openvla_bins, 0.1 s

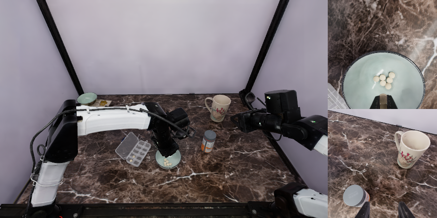R 292 35 628, -30 -6 95, 93 -24 28, 37. L 17 184 661, 16 66 73, 55 55 -62, 10. Camera 655, -1 -76 -65

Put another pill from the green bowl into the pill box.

128 128 128 128 128 128 100 128 128 129 129 128 128 17
